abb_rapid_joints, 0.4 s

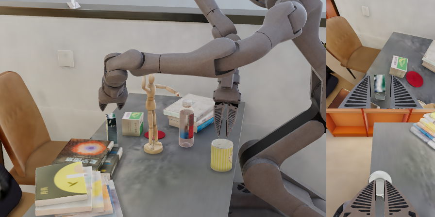R joints 59 3 -123 -126 122 -6 -34, 223 259 130, 10 57 -82, 98 -18 0, 23. L joints -15 48 67 -64 -33 16 -67, 644 139 173, 18 -70 -69, -97 -25 0, 55. Camera 363 1788 845, 5 -92 -38, -100 -5 0
T_ROB_R: MoveAbsJ [59.2,2.7,-122.7,-126.5,122.3,-5.8,-34.3], vmax, fine, tool0;
T_ROB_R: g_MoveTo 23.1;
T_ROB_L: MoveAbsJ [-15.0,47.8,66.5,-63.9,-33.2,15.9,-67.2], vmax, fine, tool0;
T_ROB_L: g_MoveTo 54.8;

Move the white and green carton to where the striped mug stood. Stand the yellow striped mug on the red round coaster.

T_ROB_R: MoveAbsJ [59.2,2.6,-122.7,-126.3,121.8,-6.2,-33.8], vmax, fine, tool0;
T_ROB_R: g_MoveTo 65.2;
T_ROB_L: MoveAbsJ [-14.7,47.0,66.9,-63.1,-33.3,15.2,-66.6], vmax, fine, tool0;
T_ROB_L: g_MoveTo 54.2;
